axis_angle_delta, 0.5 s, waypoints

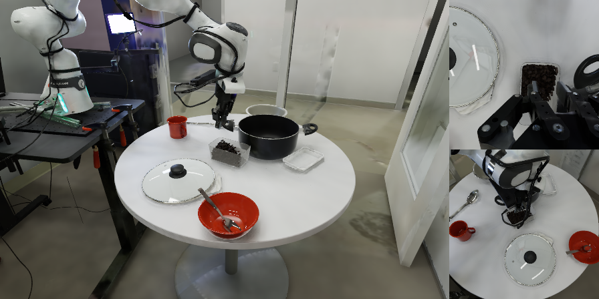R 653 -66 150, -18 14 -97, 32 95 8, 31. Camera 838 -971 549, -16 86 -48, 98 19 0

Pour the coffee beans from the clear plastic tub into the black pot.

position: 4.0 -4.5 -1.8; rotation: 0.44 0.14 -0.89 2.9; gripper: 3.1
